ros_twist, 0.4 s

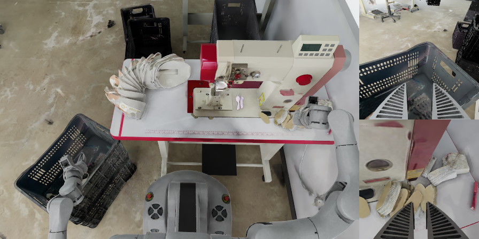R 586 -544 83, 44 -24 -86, -25 -96 14, 25. L 423 596 -82, 69 35 -64, 50 -86 7, 49. Camera 1 11 1124, 48 3 -88, 3 -100 -2

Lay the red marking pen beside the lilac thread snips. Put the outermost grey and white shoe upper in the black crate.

right_twist: {linear: {x: 0.000, y: -0.266, z: -0.036}, angular: {x: 0.04, y: -0.18, z: -0.54}}
right_gripper: {position: 0.026}
left_twist: {linear: {x: 0.026, y: -0.220, z: 0.167}, angular: {x: 0.03, y: -0.41, z: -0.70}}
left_gripper: {position: 0.050}
